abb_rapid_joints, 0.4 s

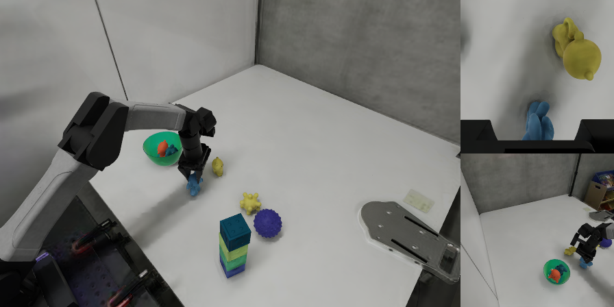R joints 8 151 120 -51 -4 -22, 483 63 75, 13 8 -99, 51 -86 0, 29. Camera 172 -414 721, 52 51 -69, 70 -71 0
MoveAbsJ [8.1,151.4,120.1,-50.6,-3.6,-22.0], vmax, fine, tool0;
g_MoveTo 28.7;

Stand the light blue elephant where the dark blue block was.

MoveAbsJ [8.1,151.4,119.9,-50.6,-3.6,-22.0], vmax, fine, tool0;
g_MoveTo 68.1;
